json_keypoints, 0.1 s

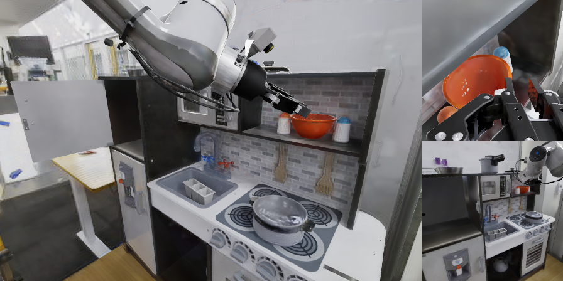R 690 -346 291, 58 -68 -45, -80 -57 -18, 24. Camera 193 -469 360, 76 59 -29, 61 -79 -1
{"arm": {"points": [620.2, -263.8, 344.3, 707.7, -333.1, 295.0, 672.1, -358.2, 286.9]}}

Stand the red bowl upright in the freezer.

{"arm": {"points": [647.5, -289.7, 324.2, 735.9, -357.2, 274.2, 701.1, -382.5, 265.9]}}
